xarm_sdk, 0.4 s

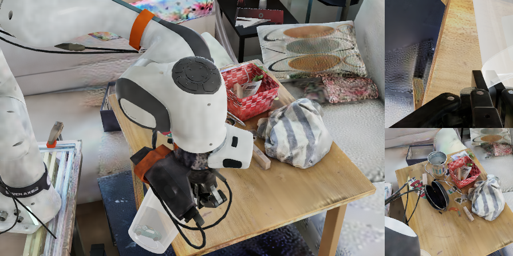R 436 -296 142, 3 16 -99, -51 85 12, 7. Camera 376 -894 867, 6 74 -66, 100 -9 -1
arm.set_servo_cartesian([435.6, -295.7, 141.8, 173.0, 5.9, -149.6])
arm.set_gripper_position(71)

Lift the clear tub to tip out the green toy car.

arm.set_servo_cartesian([444.1, -317.6, 102.8, 176.8, -20.4, -139.7])
arm.set_gripper_position(3)
